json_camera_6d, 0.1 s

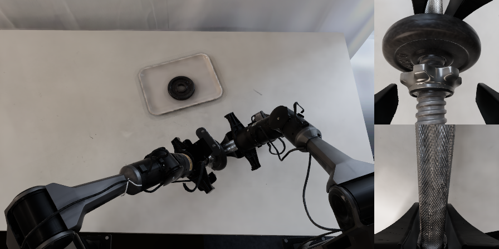R 113 69 876, -53 35 78, 44 89 -10, 25. L 42 110 842, 40 12 91, 55 76 -35, 81. Camera 930, -1 -41 -91
{"right": {"position": [0.113, 0.069, 0.876], "rotation": [0.728, -0.286, 0.623, 0.439, 0.892, -0.104], "gripper": 0.025}, "left": {"position": [0.042, 0.110, 0.842], "rotation": [0.731, -0.639, -0.240, 0.550, 0.759, -0.348], "gripper": 0.081}}

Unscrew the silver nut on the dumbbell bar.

{"right": {"position": [0.113, 0.069, 0.876], "rotation": [0.728, -0.286, 0.623, 0.439, 0.892, -0.104], "gripper": 0.000}, "left": {"position": [0.046, 0.099, 0.835], "rotation": [0.813, -0.480, -0.331, 0.465, 0.876, -0.129], "gripper": 0.082}}
